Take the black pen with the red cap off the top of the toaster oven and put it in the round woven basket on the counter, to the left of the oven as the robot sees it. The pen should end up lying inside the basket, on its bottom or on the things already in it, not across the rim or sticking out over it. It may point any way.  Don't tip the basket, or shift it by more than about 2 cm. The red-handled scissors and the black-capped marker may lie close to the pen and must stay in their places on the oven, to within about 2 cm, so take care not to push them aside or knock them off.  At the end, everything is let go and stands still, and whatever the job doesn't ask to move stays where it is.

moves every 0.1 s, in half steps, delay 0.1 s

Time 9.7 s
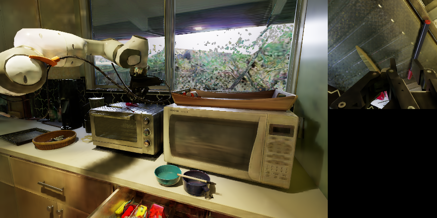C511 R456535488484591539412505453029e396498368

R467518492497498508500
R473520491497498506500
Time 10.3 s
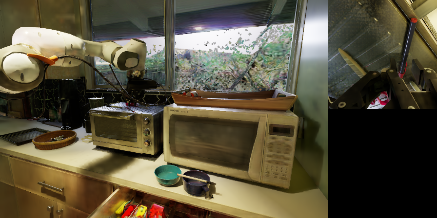C511 R451539488480591536412500453029e394496367

R492514499
R494514499
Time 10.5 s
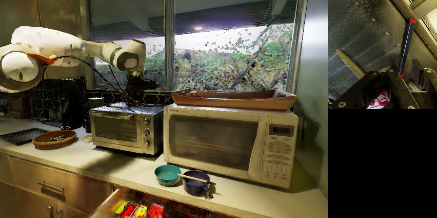C511 R450540488480591536412500453029e394495367

R496508499
hold
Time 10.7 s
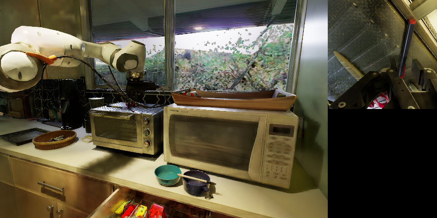C511 R450541488480591536412499453029e393495367

hold
hold
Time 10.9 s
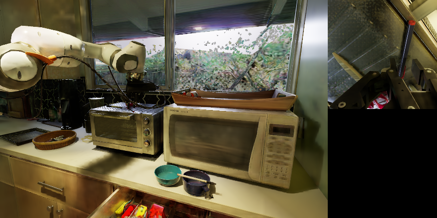C511 R450542488480591536412499453029e393495366

hold
hold
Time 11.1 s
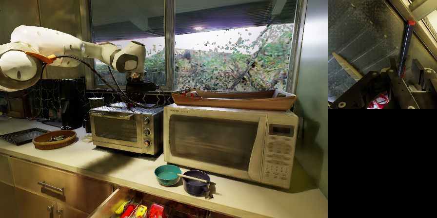C511 R450541488480591536412499453029e393495366

hold
hold
